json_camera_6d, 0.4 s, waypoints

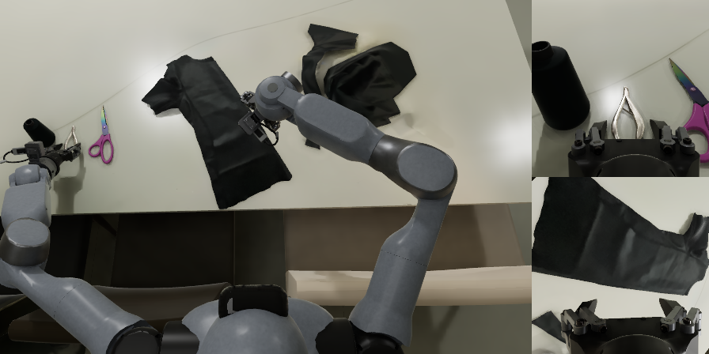R -28 -180 1205, -19 -4 98, -70 -69 -16, 88. L -669 -111 1428, -4 -42 90, 100 -5 2, 61. Camera 1259, -1 -41 -91
{"right": {"position": [-0.028, -0.180, 1.205], "rotation": [-0.687, 0.719, -0.106, -0.702, -0.694, -0.160], "gripper": 0.088}, "left": {"position": [-0.669, -0.111, 1.428], "rotation": [-0.037, -0.904, -0.426, 0.999, -0.049, 0.017], "gripper": 0.061}}

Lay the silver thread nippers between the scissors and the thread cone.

{"right": {"position": [-0.028, -0.180, 1.205], "rotation": [-0.687, 0.719, -0.106, -0.702, -0.694, -0.160], "gripper": 0.090}, "left": {"position": [-0.669, -0.114, 1.404], "rotation": [-0.037, -0.903, -0.427, 0.999, -0.050, 0.018], "gripper": 0.069}}
